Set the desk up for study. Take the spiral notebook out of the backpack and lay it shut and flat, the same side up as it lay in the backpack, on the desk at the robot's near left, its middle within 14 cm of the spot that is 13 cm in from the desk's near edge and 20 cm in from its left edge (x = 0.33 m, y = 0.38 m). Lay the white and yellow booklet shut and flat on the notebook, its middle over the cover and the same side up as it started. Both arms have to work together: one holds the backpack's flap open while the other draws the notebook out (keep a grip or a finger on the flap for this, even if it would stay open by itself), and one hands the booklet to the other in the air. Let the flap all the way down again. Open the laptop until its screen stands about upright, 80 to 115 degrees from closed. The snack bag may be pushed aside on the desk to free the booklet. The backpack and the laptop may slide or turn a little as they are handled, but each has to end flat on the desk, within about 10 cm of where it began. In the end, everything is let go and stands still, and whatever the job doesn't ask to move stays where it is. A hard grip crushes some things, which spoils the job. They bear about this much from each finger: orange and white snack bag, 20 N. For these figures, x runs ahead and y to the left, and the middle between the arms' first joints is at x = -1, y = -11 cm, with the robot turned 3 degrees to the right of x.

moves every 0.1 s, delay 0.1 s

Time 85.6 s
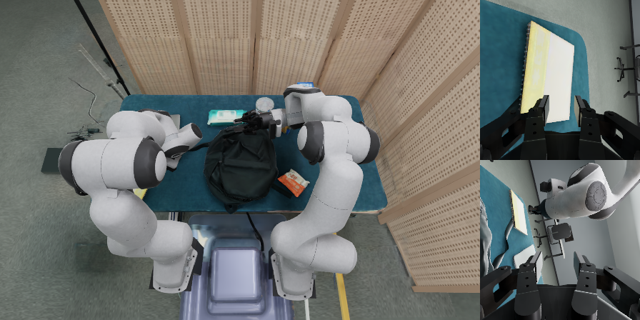C562 R495729413402501480495403522040e569646340 L394755377426566484433427511032e432622311

L493503537501497490506
L494506539501497489506
L494508544501497488505
L495509537500497490500
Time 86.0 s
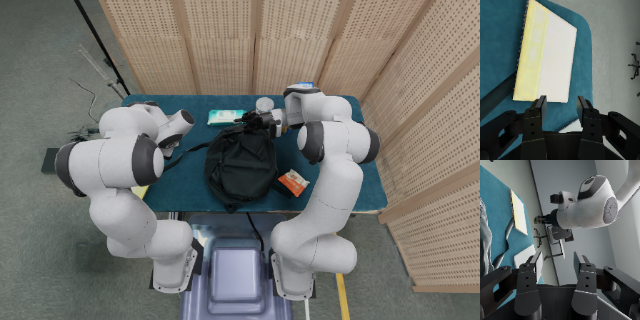C562 R495729413402501480495403522040e569646340 L392752388433573486426434508038e431622312

L493510539500497490505
L493512542501496489505
L493512547501497488505
L494512539501497490500
